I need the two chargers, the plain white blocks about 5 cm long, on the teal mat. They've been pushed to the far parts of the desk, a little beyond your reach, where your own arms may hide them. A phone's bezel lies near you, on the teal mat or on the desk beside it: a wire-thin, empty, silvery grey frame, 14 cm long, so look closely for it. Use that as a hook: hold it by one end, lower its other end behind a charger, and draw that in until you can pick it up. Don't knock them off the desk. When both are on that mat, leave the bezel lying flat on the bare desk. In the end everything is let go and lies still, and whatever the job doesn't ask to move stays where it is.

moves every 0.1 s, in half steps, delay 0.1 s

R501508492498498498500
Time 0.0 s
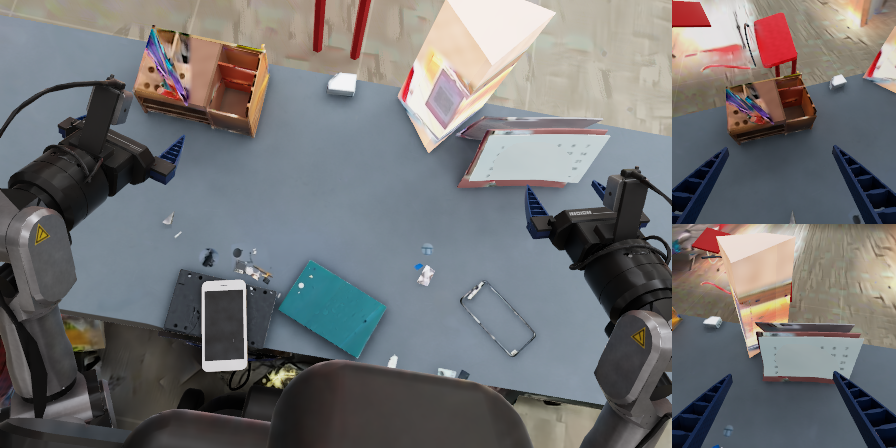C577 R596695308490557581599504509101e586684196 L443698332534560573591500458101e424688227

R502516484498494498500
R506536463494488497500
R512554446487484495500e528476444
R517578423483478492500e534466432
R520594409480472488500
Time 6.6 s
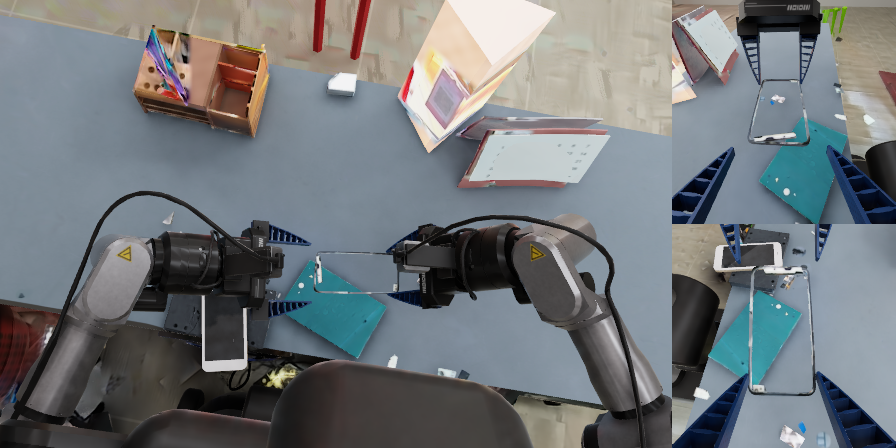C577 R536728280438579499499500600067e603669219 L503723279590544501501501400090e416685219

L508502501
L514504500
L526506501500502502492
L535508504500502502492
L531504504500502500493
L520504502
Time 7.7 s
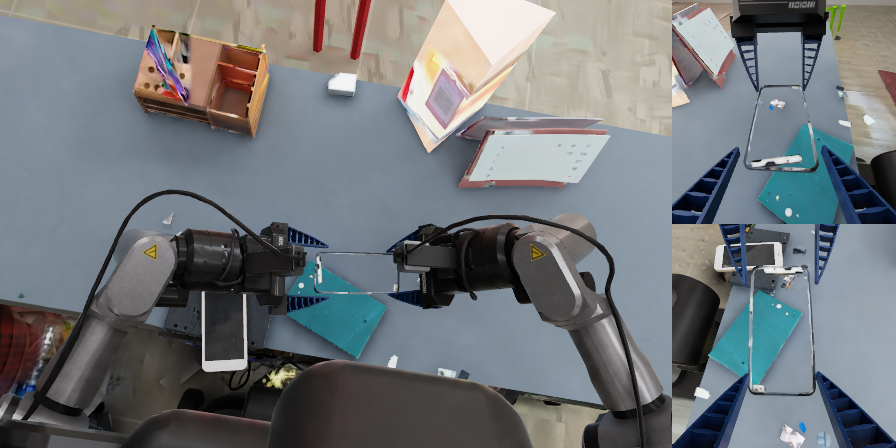C577 R536728280438579499499500600067e603669219 L510725280590545500500500400080e420687222

L500500500500500502470
L502500500500502500482
L500500500500500500484
L500500500500500500484
L500500500500500500484
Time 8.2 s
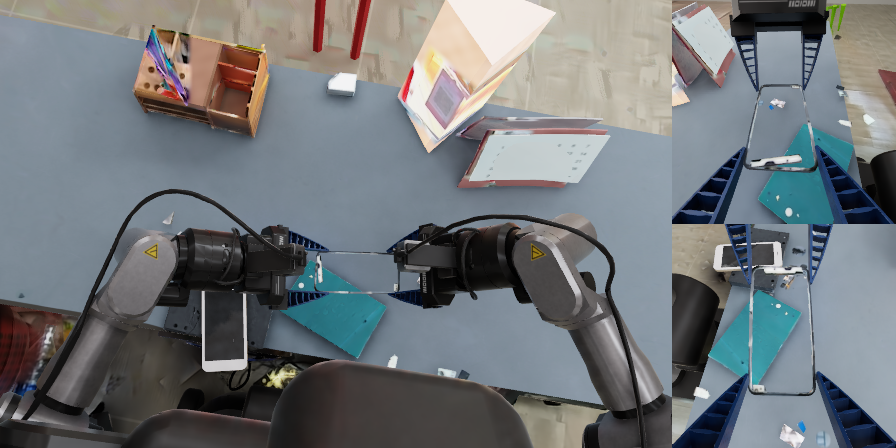C577 R536728280438579499499500600067e603669219 L510725280589545500500500400066e420687222

R500500500500500500525
R500500500500500500525
R500500500500500500519 L490498499
Re519476508 L480498500
Re523470509 L465498512500496502490
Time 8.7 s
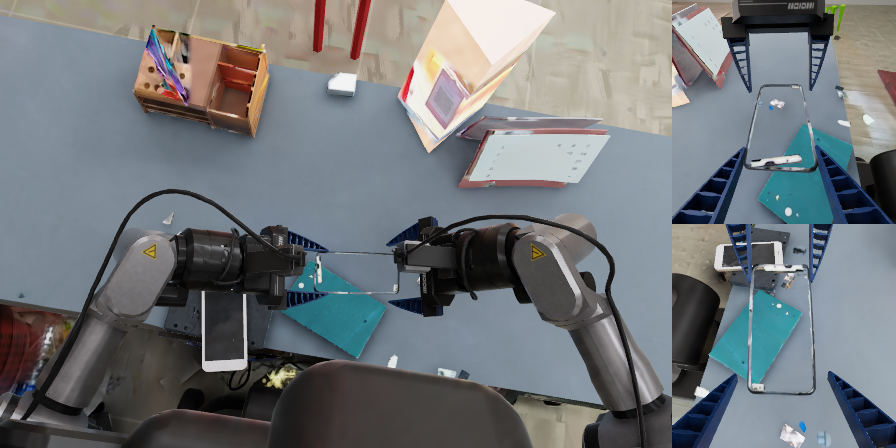C577 R536728279438579499499500600091e603669219 L509725280589545500500500400066e419687222

R506502501 L456498523498492502490
R498500500500502502500 L459500547497484506490
R498500500501502506500 L463502567495476509490
R498500498501504512500 L485502596495468511490
R500500498502506516500e514490484 L501508615493464513490
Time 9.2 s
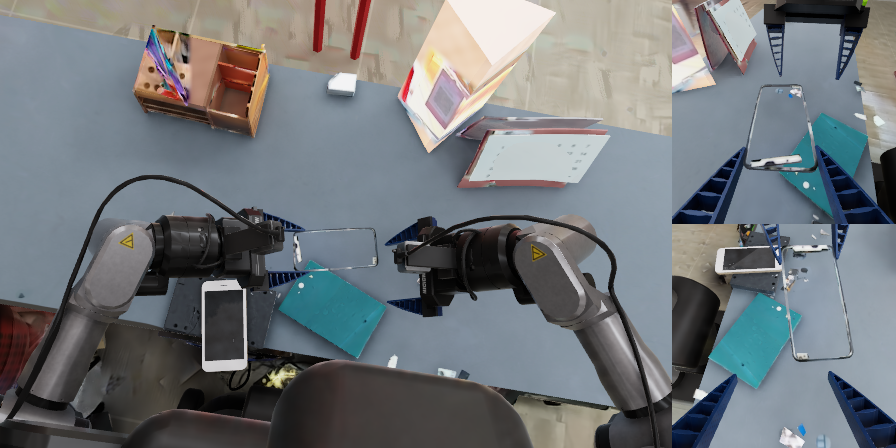C577 R536728280437578499499500600091e605667220 L501724288587548508510498401066e416685223

R500500496501508522500e511496477 L516506623495462513490
R501502494501508524500 L523508626495460513490
R500502496501510528500 L527508628493458513490
R496500496502512532500 L529508628493458513490
R498500498500512532500 L529506626493460513490
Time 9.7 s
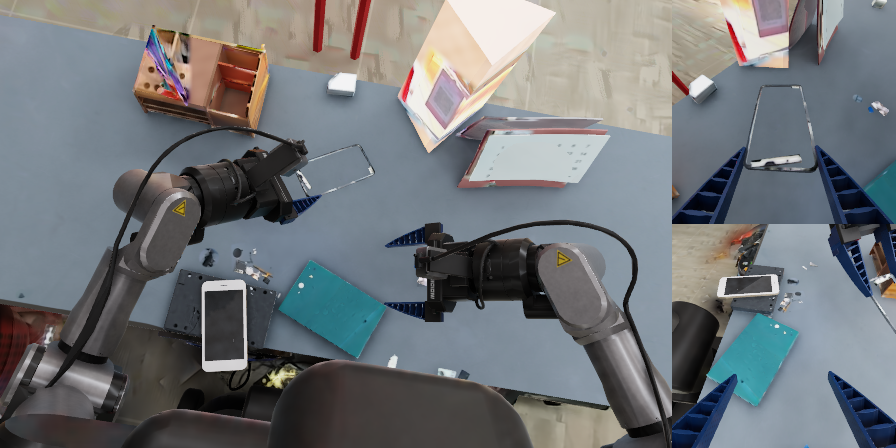C577 R535727279421562505505498600091e605668213 L503728323570561537550495414066e428686240

R498500498500512530500 L529506626493460513490
R498498498501512528500 L527504624495462513490e569464591
R498500498501510528500 L526502620495462513490e567448593
R500500500501508524500 L520504598495470513490
R500500502500508520500 L523500580495478511490
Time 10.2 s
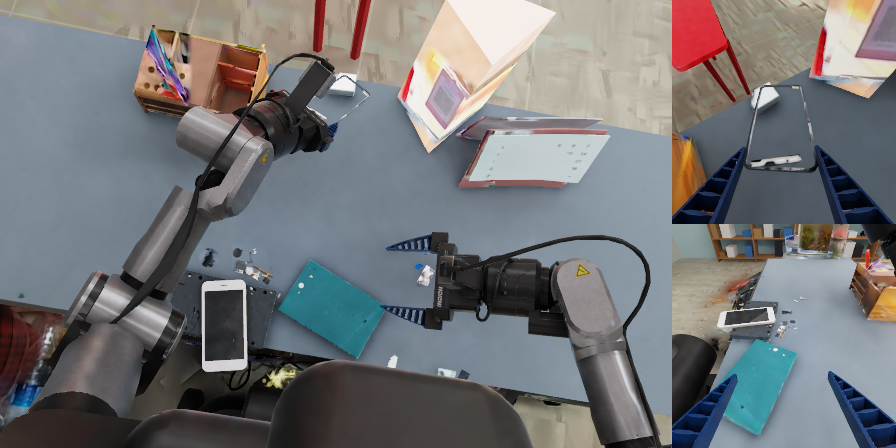C577 R534727277409539512512499599091e601674208 L509731354545571554578498438066e446680259

R500500502500508514500 L514502553497484506490
R500502502499506508500 L510496535500490502490
Re508494503 L502502514498494500490e500480518
R502500504e510490503 L501498506e491488513
R504502504 L496500502
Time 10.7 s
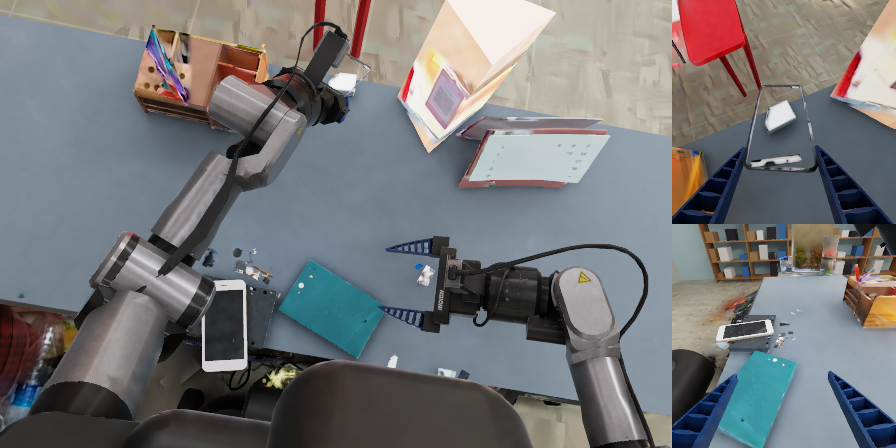C577 R533727277406531515516500599091e598676207 L511731364537574556584499447066e455671269

R505500505
R505500505
R502500504
hold
hold
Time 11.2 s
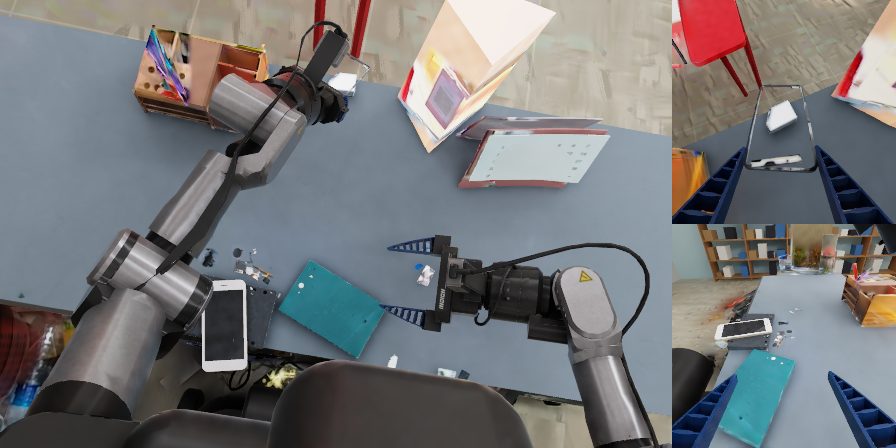C577 R534727278406531516517500599091e599676207 L511731365536574557584500446066e454671269

hold
hold
L500506502
L502512502
L506524501
L508534501
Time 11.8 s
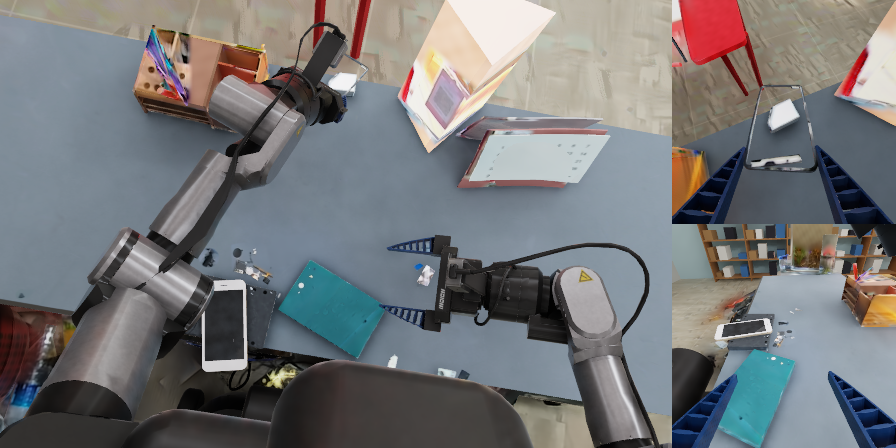C577 R534727278406531516517500599091e599675207 L511733365536574557585499447066e455670270

L504538500e505486511
L504536500e505486511
L491524491
L490516479
L479510460
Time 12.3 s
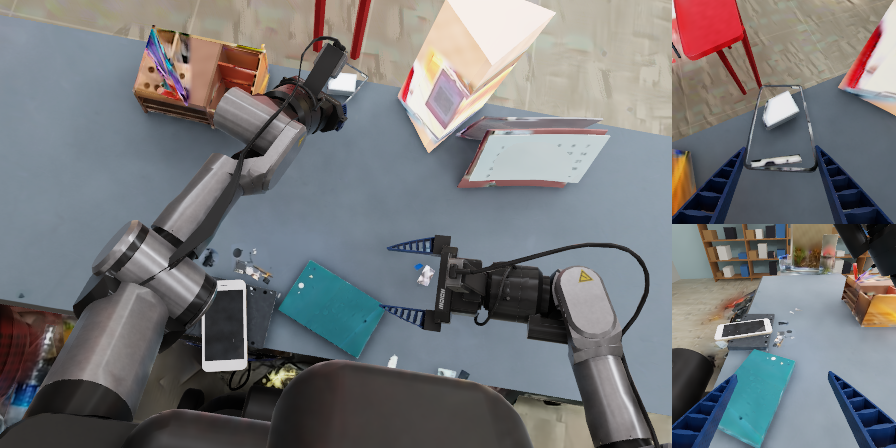C577 R534727278406531516517500599091e599675207 L511741364536574557585499447066e455670270

L472506447
L467506437
L464506436e428532456
L464506434e430526456
L464506434
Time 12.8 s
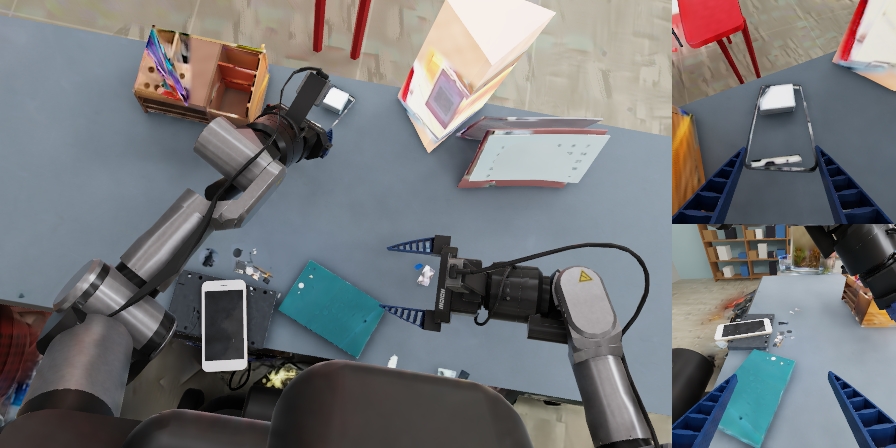C577 R534727278406531516517500599091e599675207 L504741351536574557585499447066e441679259

L466506431
L464504434
L464504434
L464504436
L464504434
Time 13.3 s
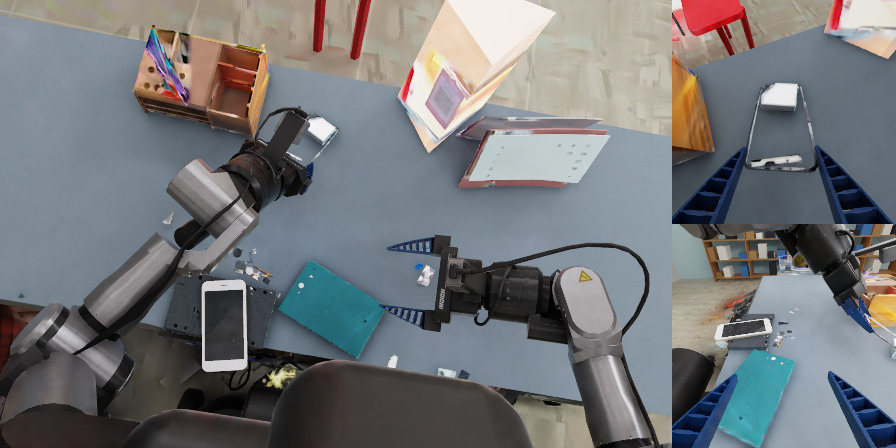C577 R534727278406531516517500599091e599675207 L496741335537574557584499446066e428684246

L466504433
L467504439
L469504445
L477502460
L485502474
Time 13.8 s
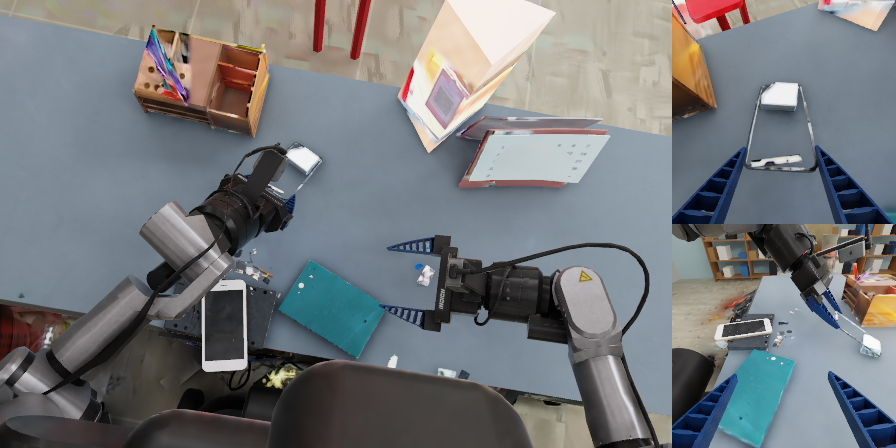C577 R534727278406531516517500599091e599675207 L488742320537574556584499446066e419685234

L493500489
L496500498
hold
hold
L500492502
L500484504
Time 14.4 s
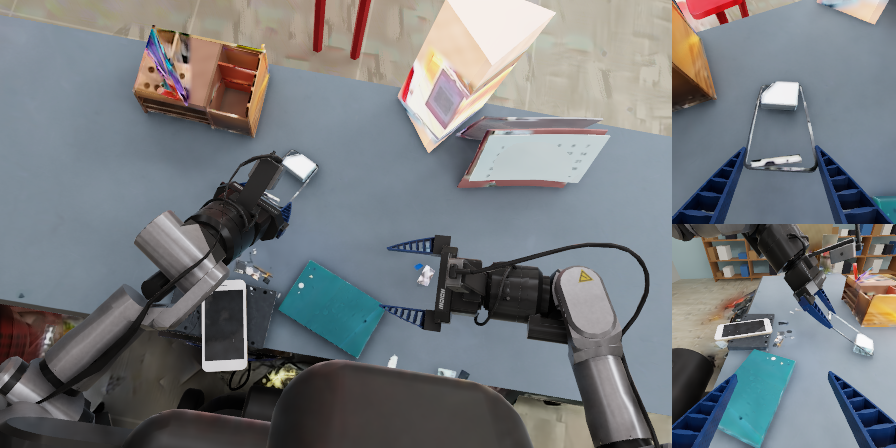C577 R534727278406531516517500599091e599675207 L487742317536574556584499446066e417685231

L501472506
L503462508
L506456503502508500490
L508454499502516498490
L507464489502526498490
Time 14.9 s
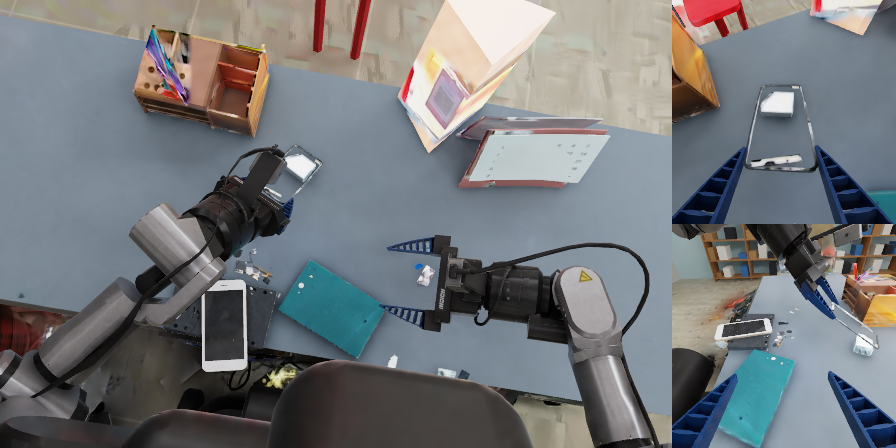C577 R534727278406531516517500599091e599675207 L488734317539574555582499443066e415683234

L510470481504534500490
L511478471504544500490
L514482464504550498490
L508486467502548498490
L510488467502546498490
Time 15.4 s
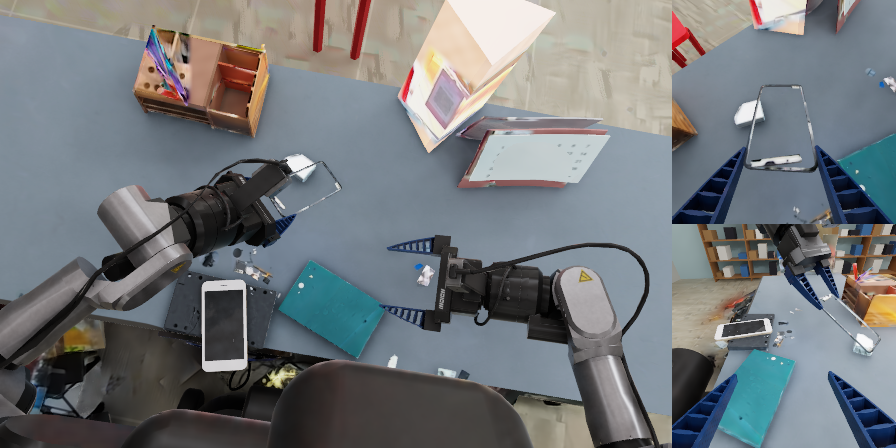C577 R534727278406531516517500599091e599675207 L491728311556572541559499419066e404673239

L510488469504542496490e484472522
L510490469502538496490e492482515
L511492471501532492490
L511494471503530488490
L512500466500528482490
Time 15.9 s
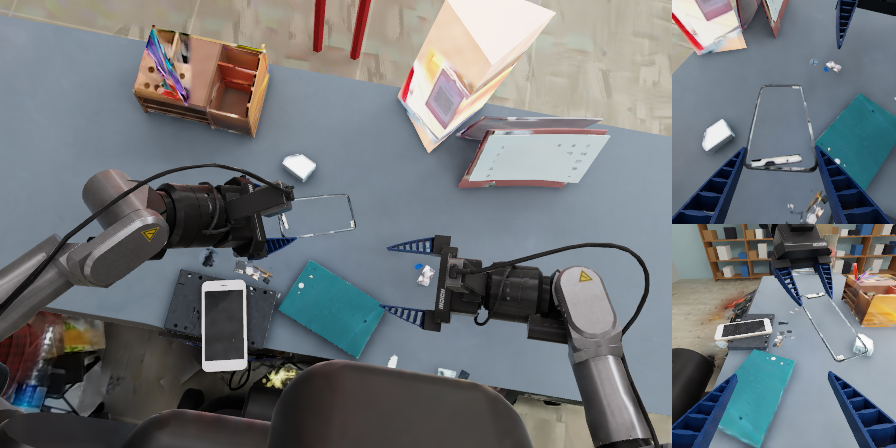C577 R534727278406531516517500599091e599675207 L495725301573567516522499402066e400666245

L512502466500526480490
L512504464499522478490
L514504462499520474490
L514506462499520472490
L514506462499518472490
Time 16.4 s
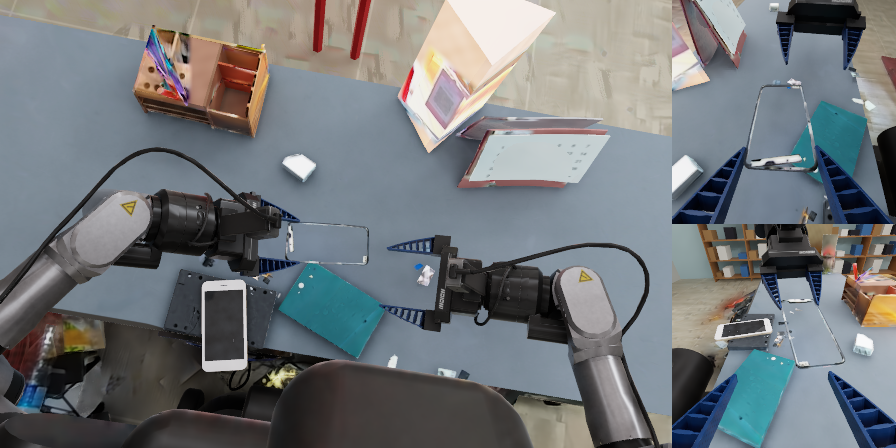C577 R534727278406531516517500599091e599675207 L498725291586550498498499400066e403671242

L512506466497516474490
L512506468497516476490
L510502481498512482490
L507500489499506488490
L504498498501502494490
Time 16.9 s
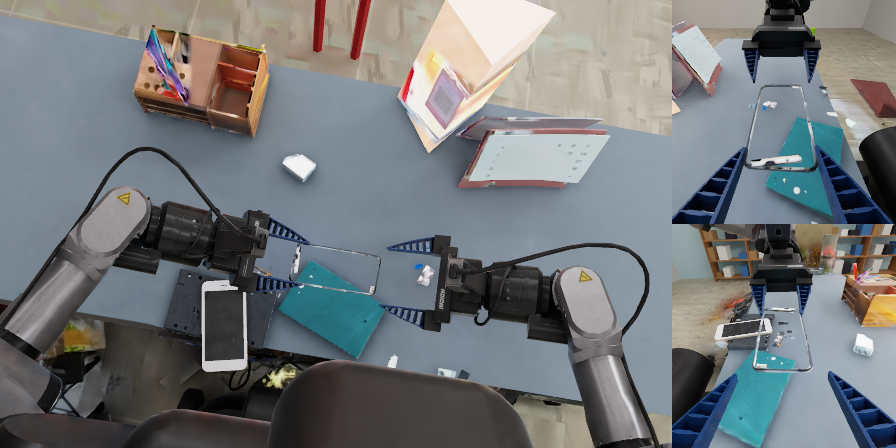C577 R534727278406531516517500599091e599675207 L501727284593533485484499401066e410677241

hold
hold
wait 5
R494500501500500500496
R488500501
R474500501498500500492
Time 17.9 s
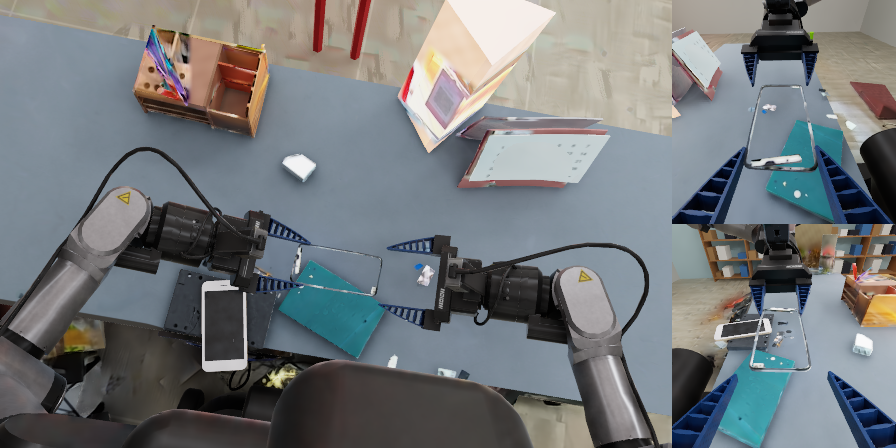C577 R533727278406531516517500599089e599676208 L501727283594531484484500401066e411678241

R462500502498500498494
R466500502498498500494
R476500501
R488500501
R494500501
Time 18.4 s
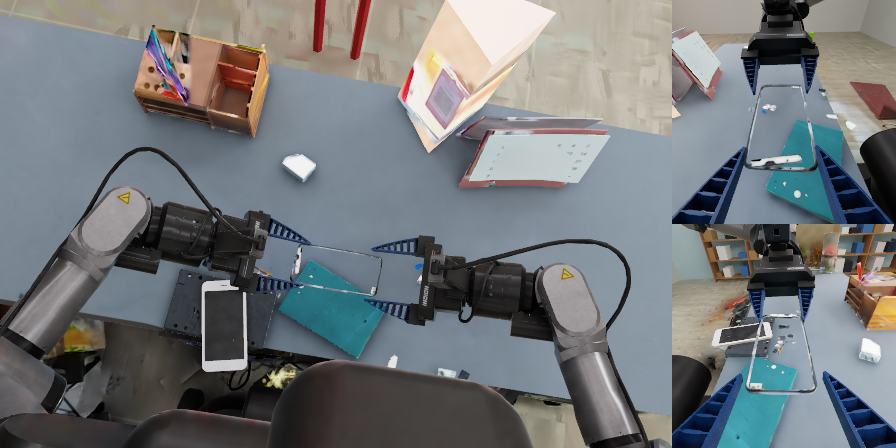C577 R527727279406532515517501599080e598677208 L501727283594531484484500401066e411678241

hold
hold
hold
R498500498500500500469
R498500498500500500469
R500500498500500500482
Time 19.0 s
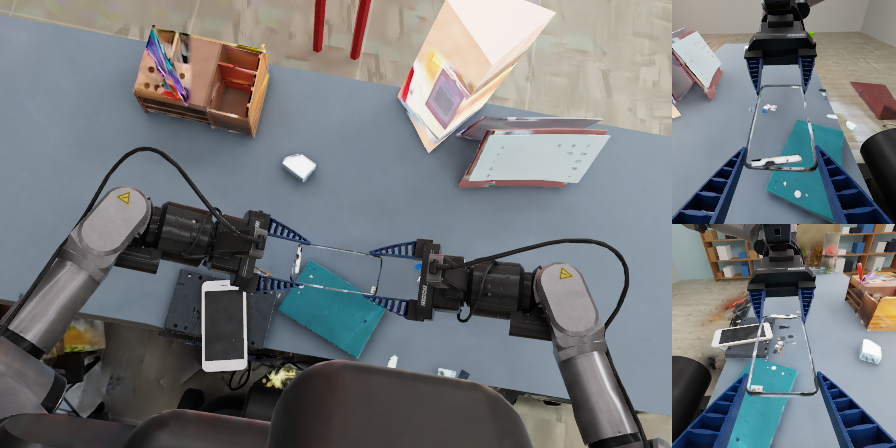C577 R527727279406532515516501599068e597677208 L501727284594531484484500401066e411678241

R500500500500500500483
R500500500500500500483
R500500500500500500483
L500500498500500500526
L500500498500500500526
R512500499 L494502503498500500519
R522500497500502498490 L489502507498498502500
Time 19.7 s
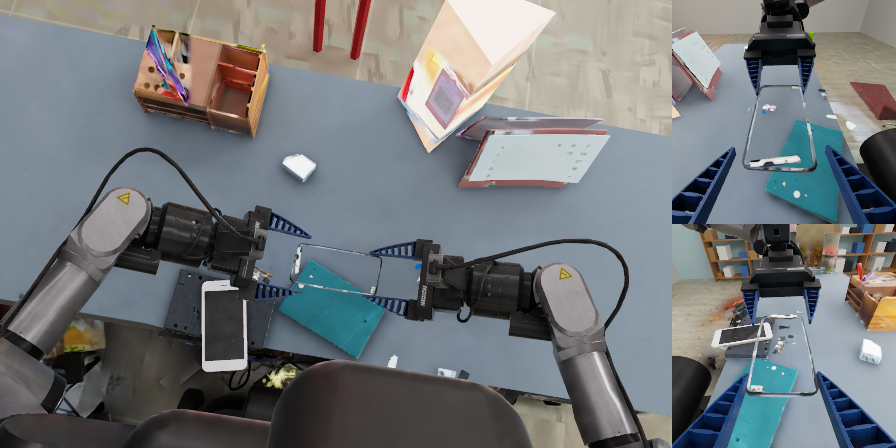C577 R527727279406531515516501599068e598676208 L501727283594531484484499401089e410678241

R552500498495510495490 L486504518498492504500
R572498498493516493490 L483506528499486508500
R600498498489526489490 L482514538495478513500
R617496498484534486490 L483516546494472517500
R631498501480544480490 L488518550494468519500
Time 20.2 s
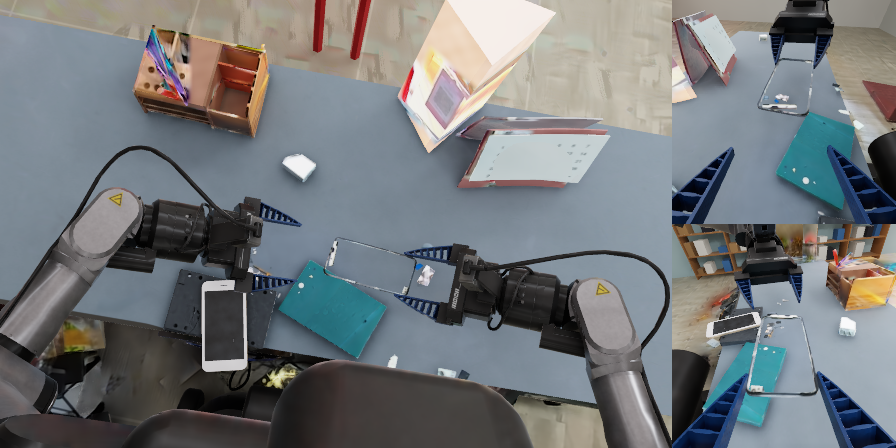C577 R540726279410537524527505596068e603672202 L498728288593536492493496400091e408677240

R631496503479548478490 L494518551494468519500
R631496499479548476490 L497518547494470519500
R631496499477548476490 L499516544496472519500
R627496499477546476490e528436461 L501512540496476517500
R623496500479544476490e523438473 L500512536496478515500
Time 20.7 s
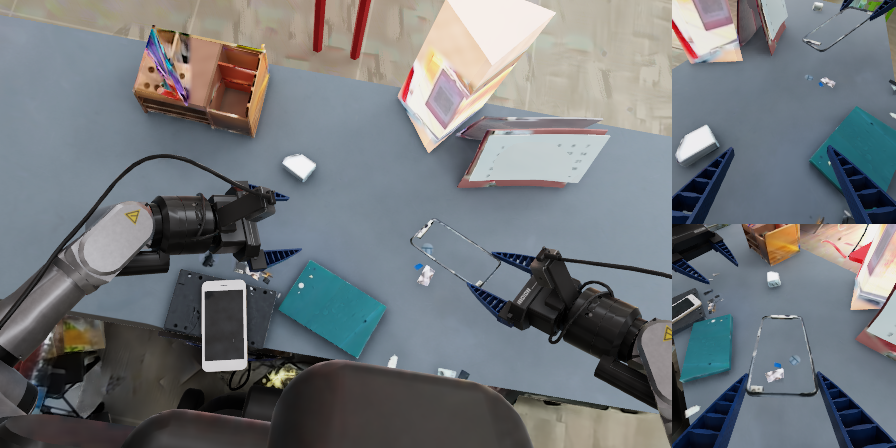C577 R577725281438561550570514570068e615654187 L496734303583553517526490404091e404673240

R611494503484542480490 L500512536497478512500
R603496500484538480490 L500510534497480512500
R595496499482534482490 L500510534497480512500
R589496500484530484490 L500508536497480512500
R585498500486530485490 L504508536497480512500
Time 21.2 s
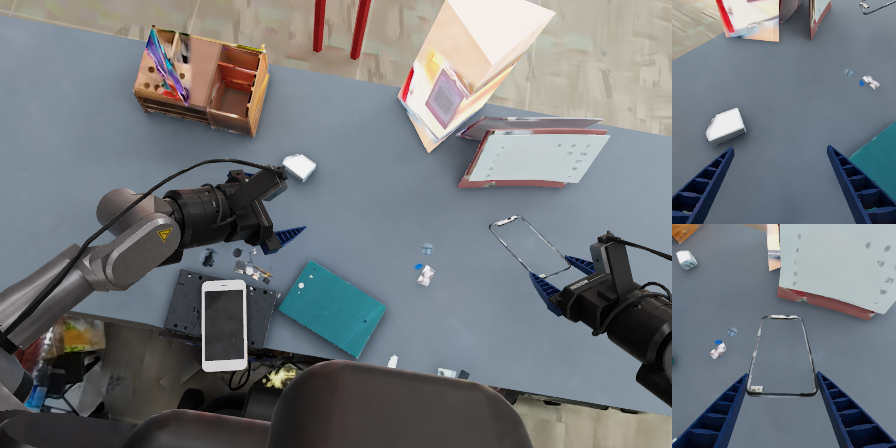C577 R604724282470577556593509536068e621638185 L495737312571563531547490412091e405672244

R583500500488530485490 L504508536498480514500e533526504
R583500504490530487490e506478515 L503510542496476515500e543532503
R585500506495530489490e501496510 L501508546496472515500
R590502510499534492490 L502510550496472517500
R594504511499536494490 L502510552496470517500
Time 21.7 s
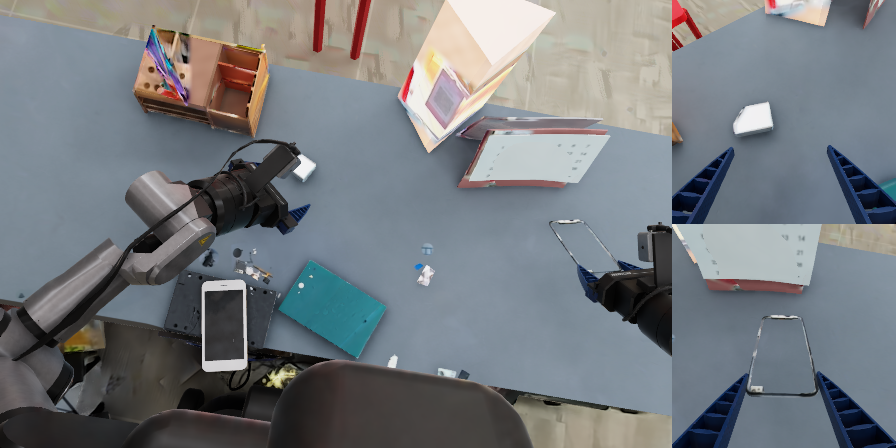C577 R624724282493584554599502510068e623630189 L495741320555573540565494424091e413677246

R604508512504542496490 L503508546496474515500
R613510515509546495490 L502506538495478511500
R622516514512550497490 L501504526499486506500
R629518515514554496490 L502502518500492504500
R629516517514556496490e479580531 L499500508
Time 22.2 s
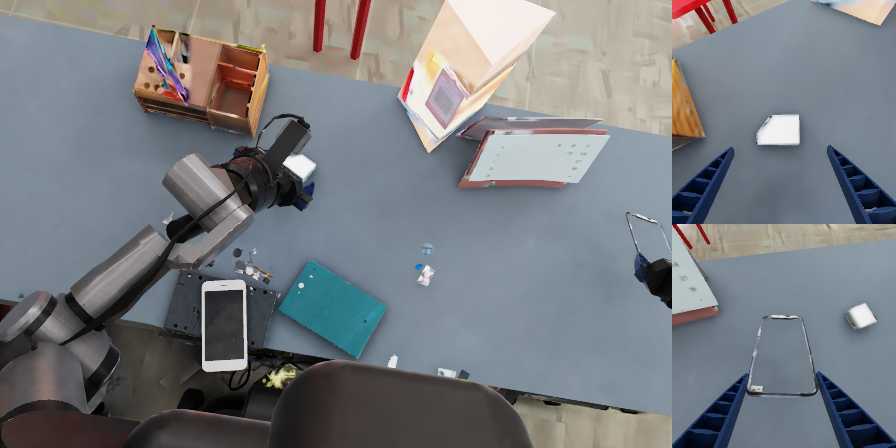C577 R655728285521581555594498466068e621639192 L495744330536581547580500440091e425681251

R623514520514554498490 L500498504
R603510520514544498490
R587506518510536499490
R556504514508524499490
R536500512506516499490
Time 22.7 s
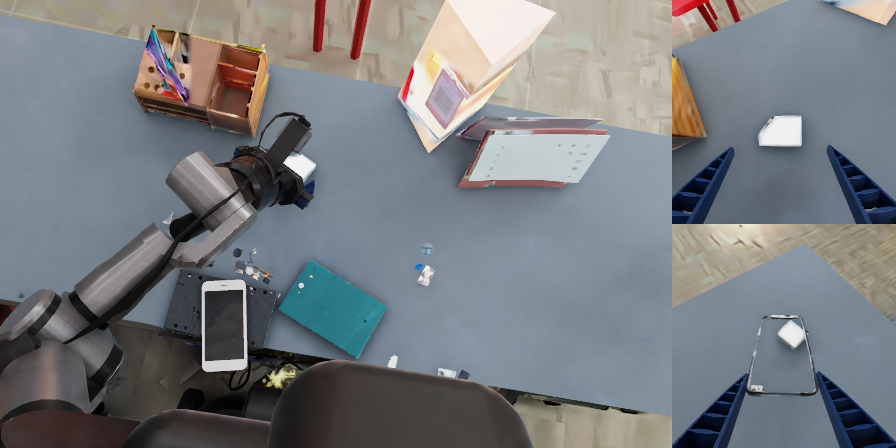C577 R682731287544575549573501432068e617653202 L495744331535581547580500440091e426681251

R515502504502508500490
R504498504
hold
hold
hold
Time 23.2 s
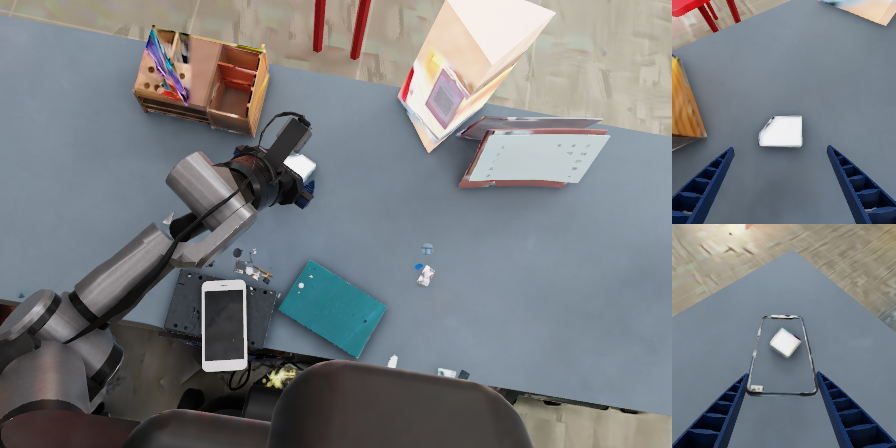C577 R686732288547574548569502428068e616655206 L495744331535581547580500441091e426681251

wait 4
R504506502 L505508505
R508512503500498498490 L507518509
R510524503 L514538513498504500491
R510534503 L516550514498506502491
R506540501500500500490 L514548513500502502491
R502540502 L513542507
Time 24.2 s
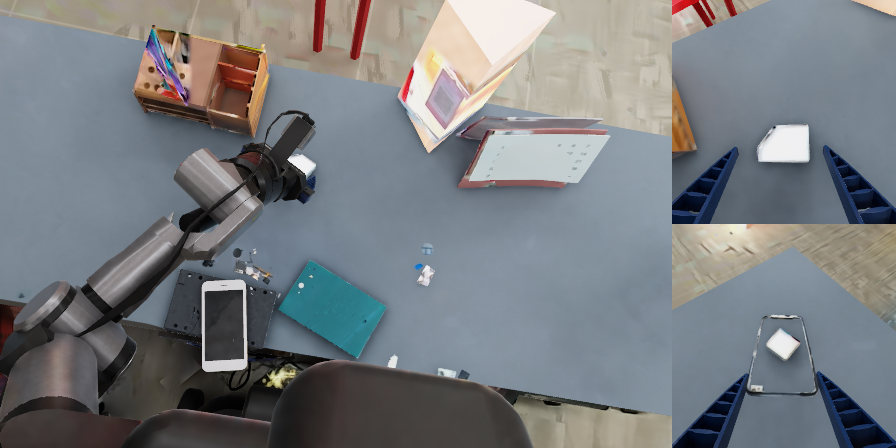C577 R688737289548573548571501429068e614657210 L497752335535581547580500440082e431681254

R493532495 L508530503
R486522487 L506518501
R472512471 L506508499
R461508456 L504506496
R455504445 L504502496
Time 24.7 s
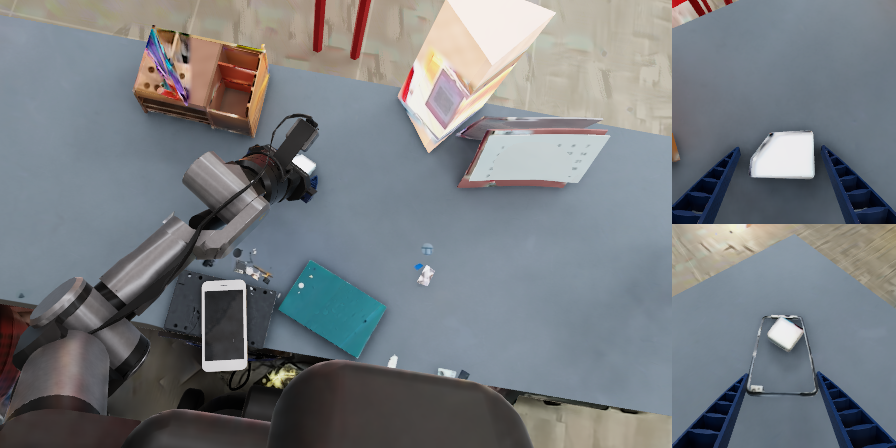C577 R684742286547573549570502429068e613660207 L498757336535581548580501440079e434681255

R453504441 L504502496
R453504439 L504502496
R449506440 L504502496
R449506440e467522423 L502502498
R449504442e457526428
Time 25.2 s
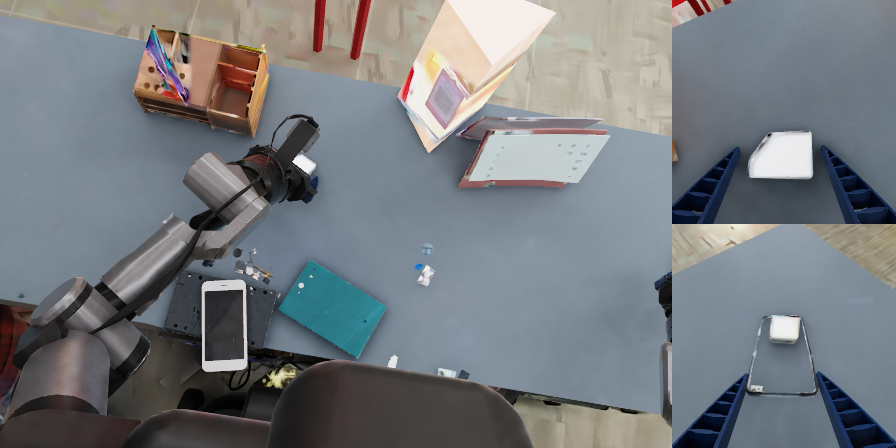C577 R671742273548573549571501430068e610662187 L498757336535581547580501440079e435681255

R451502443
R451502443
R451504441
R451504441e442518438
R453504445e439520445
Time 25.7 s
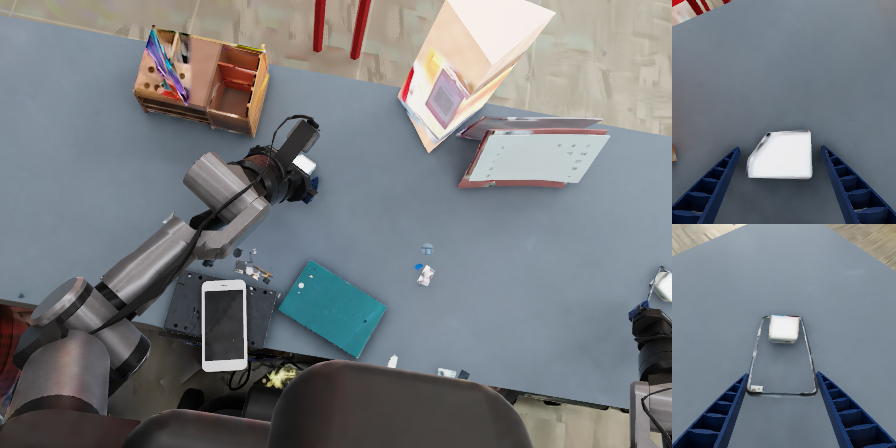C577 R658742261547573549571501430068e601665171 L498757336535581547580501439079e435681255

R458502451
R472502463
R483502474
R494500487e481508490
R499500492e485508496
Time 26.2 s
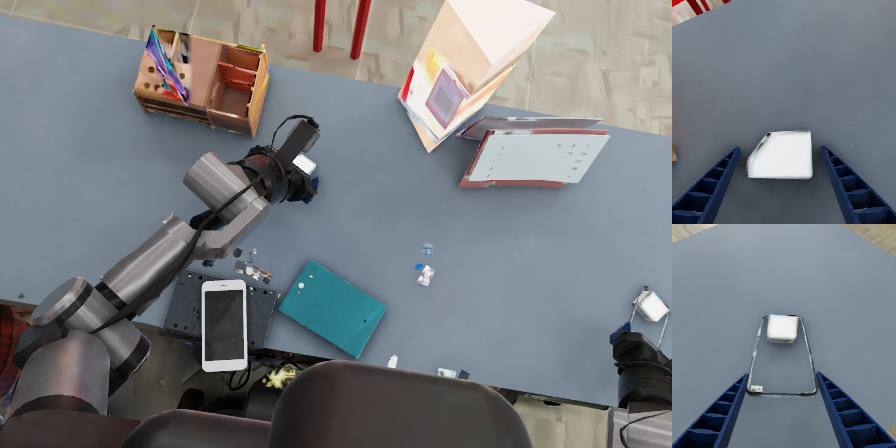C577 R650742252547573549571501430068e592667163 L498757336535581547580501439079e435681255

hold
hold
hold
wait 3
R502492500 L500500500500500500460
R502484502 L500500500500500500460
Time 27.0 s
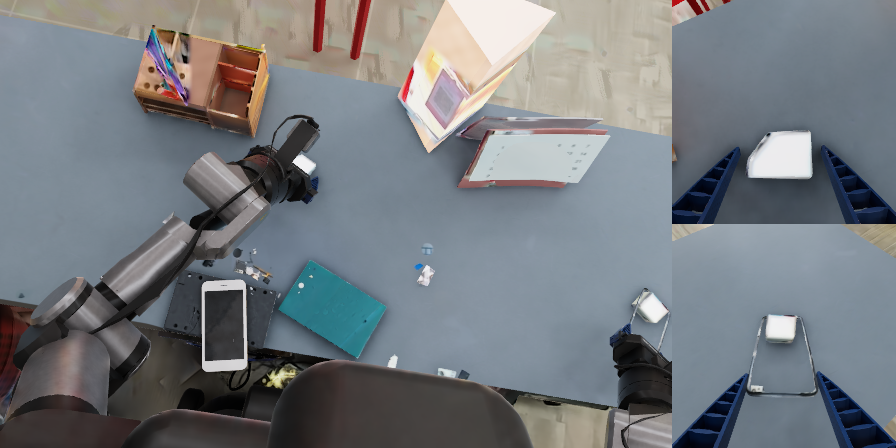C577 R650742252547573549571501429068e590668162 L498757336535581547580501439072e435681255

R506466503 L500500500500500500473
R506454503e505490493 L500498500500500500483
R501460510504498496490e495498493 L500490500500500500483
R494474515505496495490 L500482500500500500483
R471506526511490491490 L498460500
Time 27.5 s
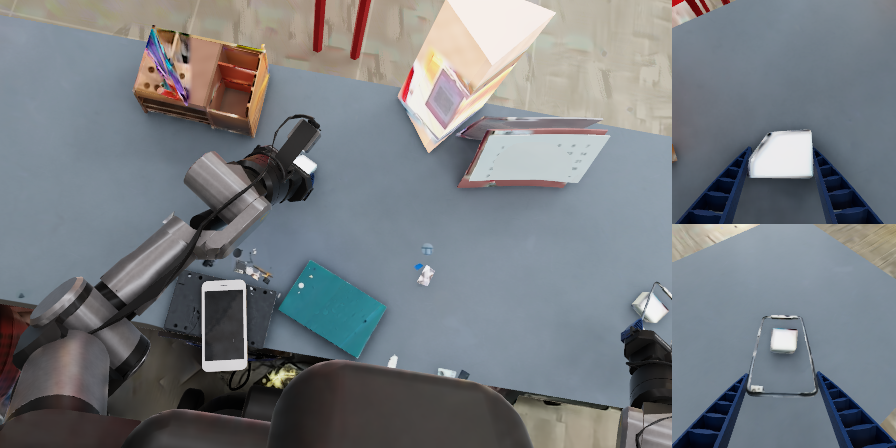C577 R650734254548572550571502430068e589668161 L499756336535581547579501439056e434681255

R454528538516486484490 L496440500
R433552544520482486490e403566513 L500432486500504498490
R428554555524480483490e398564526 L502436466500508498490
R441556543521486488490 L504458431500516500490
R450558536515488490490 L507476407500522500490
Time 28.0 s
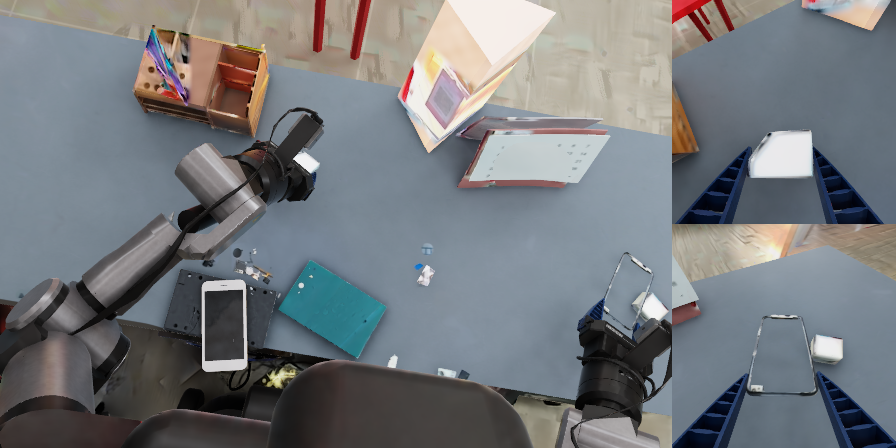C577 R640740264549556567580501440068e574678163 L499743332537581545577500437056e429680254

R472556521507492493490 L510496380498526500490
R483556512 L511502370500528500490
R496548504 L510506364500530500490e462512430
R498544502 L511504366498530500490e468508431
R500530500 L511506370498528500490
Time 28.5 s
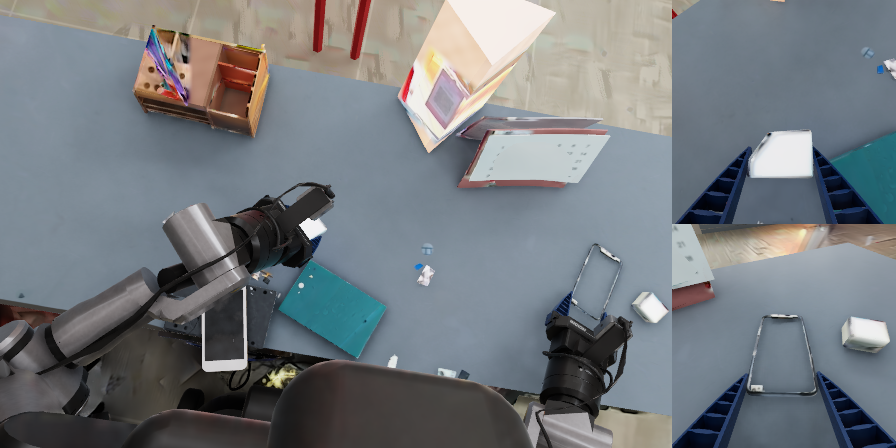C577 R633754269547549573584501445068e567684171 L503740300548581534558500418056e417682240

R500524498 L511508374500526500490
R500512498500500500519 L508520398500522500490
R500506498500500500519 L507530421498516500490
R500494500500500500514 L501540458498508502490
R500484500 L499546478
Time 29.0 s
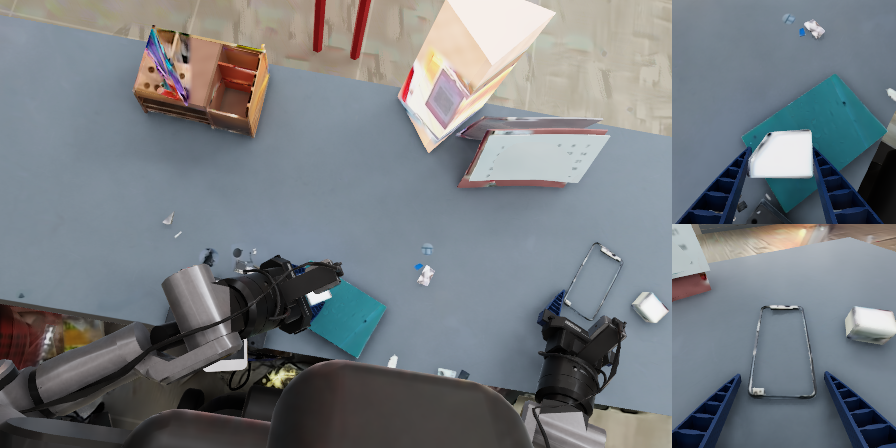C577 R633758269547549573584501445084e567685173 L506744275554581524541500409056e412682229

R502466498 L499538494
R504454496 L500530496
R518456496494504503500e483500494 L500518500
R529466493489510507500e481508508 L498512498
R549472492484516516500e497514527 L500504498
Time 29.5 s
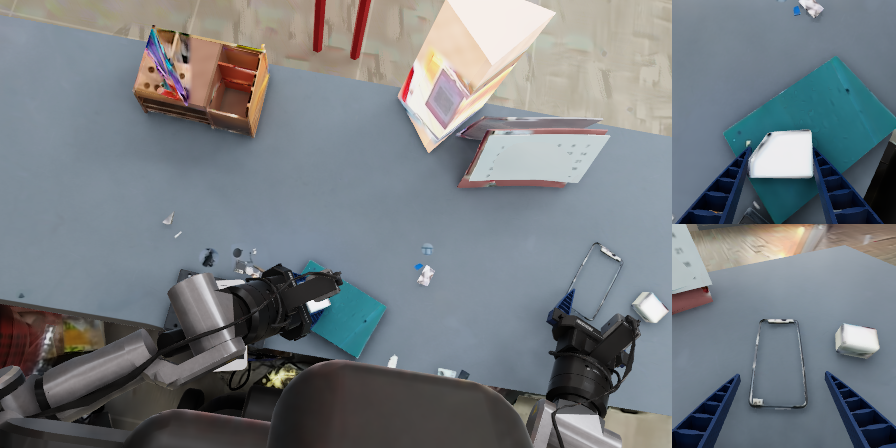C577 R635750268548552571583500444085e567684171 L506752273553581524540500408056e413683227

R564472499484518518500
R574478495480522518500
R580478497478524519500
R578478499480522516495
R574480497480520514495e583486553
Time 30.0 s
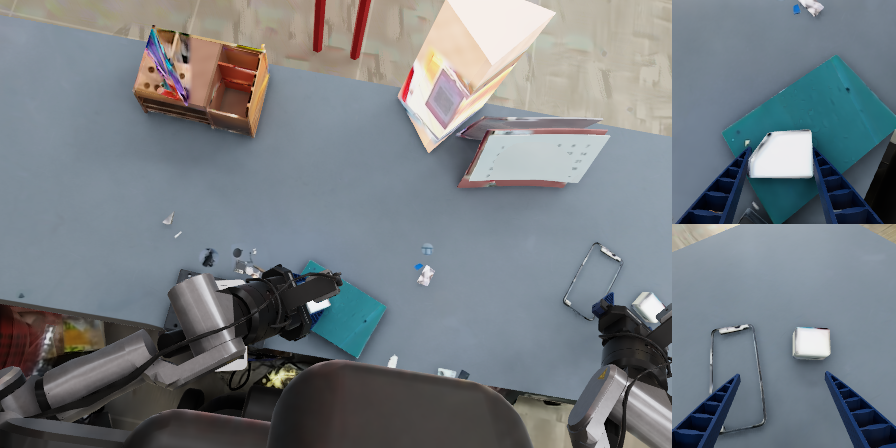C577 R650747264548573549570502429084e574686181 L506752273553581524540500408056e413683227

R554486498485514512500e567482539
R540486501489508505500
R518496500495504505500
R510496503
hold
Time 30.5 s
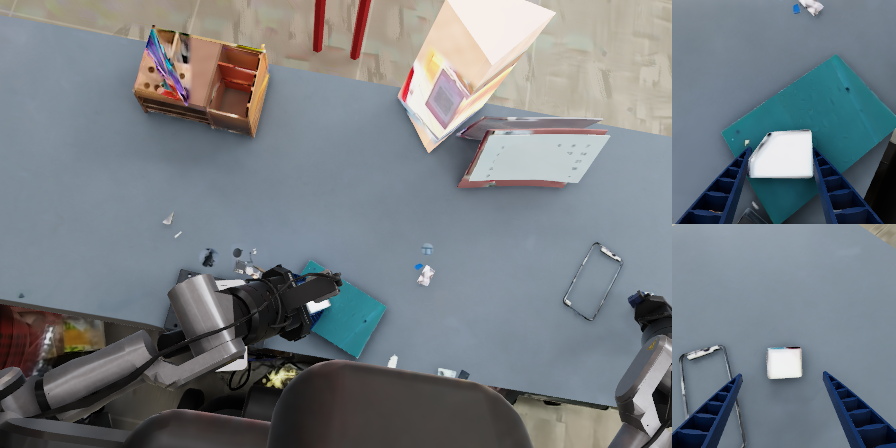C577 R660744264545581537563500422081e586683189 L506752273553581524540500408056e413683227

hold
hold
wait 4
R502510504 L500500502500502500520
R507520507 L500500502500502500520
R513536509500498500491 L496494500500500500515
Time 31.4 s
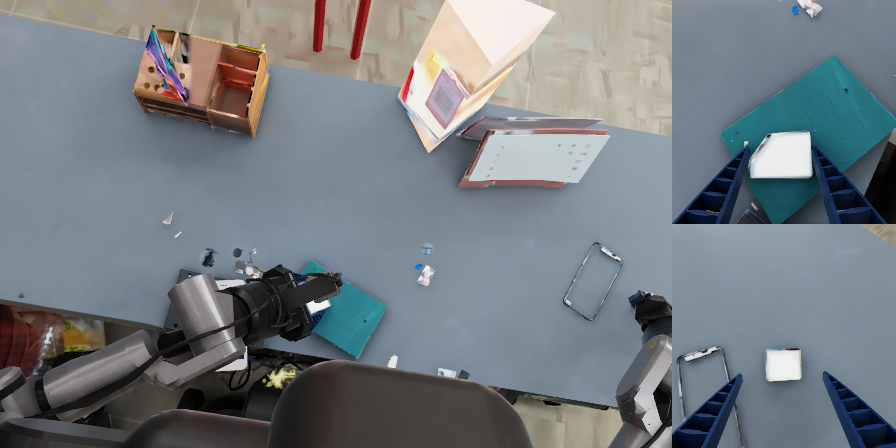C577 R661746264545581537563500422081e586683190 L506752273554581523540500408066e412683227

R518546512500496498491 L496488498
R513548511498498500491 L490472499
R509542511 L484460502
R507526507 L467452510500496500500
R502518504 L450448516500494500500
